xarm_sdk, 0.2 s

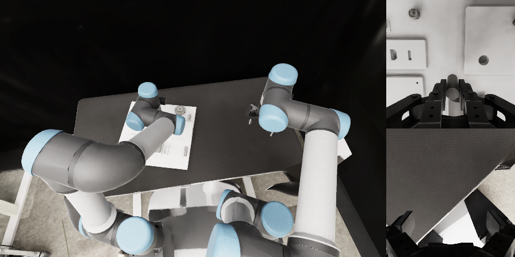R 323 -254 306, -2 0 -100, -68 -73 1, 85. L 500 181 89, -3 2 -100, -23 -97 -1, 15. Camera -118 43 1085, 51 -3 -86, -10 -99 -2
right.set_servo_cartesian([323.1, -254.4, 306.4, 179.2, 0.5, -42.8])
right.set_gripper_position(849)
left.set_servo_cartesian([500.2, 181.2, 88.6, -179.4, 1.7, -13.1])
left.set_gripper_position(153)

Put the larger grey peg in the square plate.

left.set_servo_cartesian([453.7, 288.8, 73.7, -179.2, 6.3, -13.1])
left.set_gripper_position(0)
